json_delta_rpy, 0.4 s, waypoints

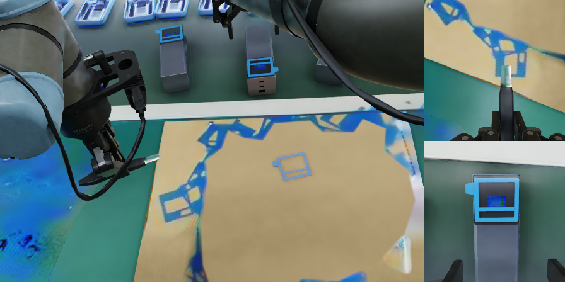R 747 52 71, 0 0 -100, -8 100 0, 85. L 386 238 126, 3 -9 -100, -93 -38 0, 17. Camera -12 -16 673, 62 16 -77, 9 -99 -14

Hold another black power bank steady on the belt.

{"right": {"position": {"x": -4.1, "y": -5.9, "z": -16.1}, "rotation": {"roll": 0.1, "pitch": 0.0, "yaw": 0.0}}, "left": {"position": {"x": -0.2, "y": 0.0, "z": -0.2}, "grip": 0.00}}
